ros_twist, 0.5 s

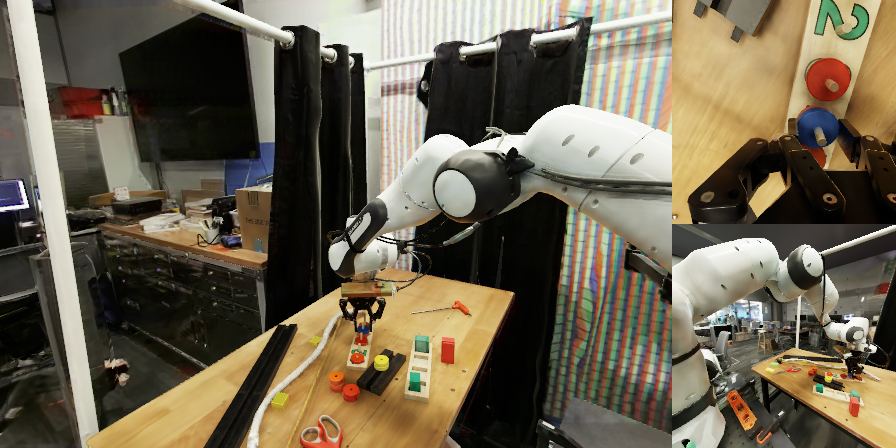R 715 -161 36, -1 0 -100, 70 71 0, 36. Camera 108 480 561, 72 -65 -22, -68 -73 -5

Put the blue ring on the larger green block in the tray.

twist: {linear: {x: -0.017, y: 0.002, z: 0.061}, angular: {x: 0.01, y: 0.00, z: 0.00}}
gripper: {position: 0.020}
